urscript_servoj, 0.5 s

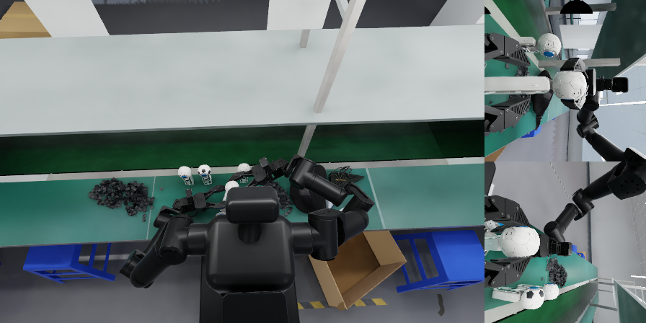R joints -31 -50 51 -121 -42 18 53, 278 66 207, -29 90 -31, 96 29 -5, 52. L joints 25 40 -10 -107 30 -19 -55, 276 82 122, 27 -96 -3, -96 -27 4, 60. Camera -144 21 1290, 46 -1 -89, -2 -100 -1
servoj([-0.5379, -0.8683, 0.8853, -2.1172, -0.7288, 0.3167, 0.9299]) # right
rq_move(131) # right
servoj([0.4338, 0.7003, -0.1700, -1.8617, 0.5231, -0.3261, -0.9612]) # left
rq_move(113) # left

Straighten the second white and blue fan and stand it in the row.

servoj([-0.5409, -0.8683, 0.8812, -2.1182, -0.7304, 0.3167, 0.9311]) # right
rq_move(228) # right
servoj([0.4458, 0.7131, -0.1570, -1.8547, 0.5387, -0.3317, -0.9795]) # left
rq_move(111) # left
